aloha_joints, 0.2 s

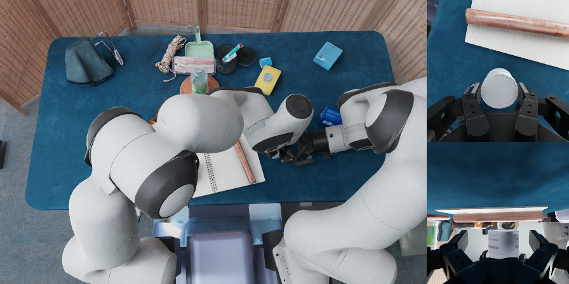R joints -32 29 3 -140 56 106 -35, 341 -223 57, -2 94 -35, -100 -3 0, 85. L joints -17 24 -35 -126 22 144 132, 332 -195 98, -1 -1 -100, 91 42 -1, 50. Camera 19 35 1126, 32 -2 -95, -6 -100 0
[-0.303, 0.413, -0.614, -2.196, 0.386, 2.513, 2.299, 0.59, -0.551, 0.506, 0.049, -2.451, 0.980, 1.847, -0.605, 1.00]

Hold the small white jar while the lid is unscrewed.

[-0.343, 0.458, -0.590, -2.120, 0.406, 2.465, 2.258, 0.12, -0.555, 0.502, 0.057, -2.451, 0.979, 1.838, -0.600, 1.00]
